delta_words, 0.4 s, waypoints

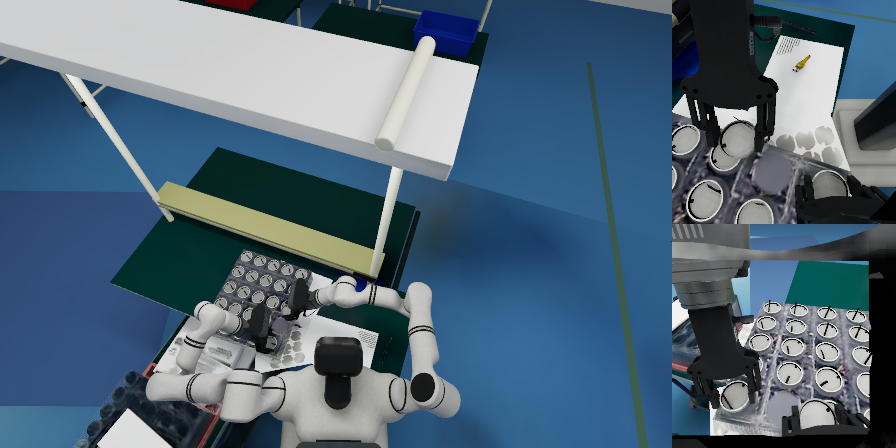R -161 1244 437, -62 78 8, 12 0 99, 47. L -217 1275 328, 42 91 -2, -2 -1 -100, 47. Camera 1387, 1 84 55, 100 -1 0

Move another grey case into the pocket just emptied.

R right 1 down 1 away 1 tipaway 0 close 11 L right 2 down 17 away 1 tipaway 0 close 7
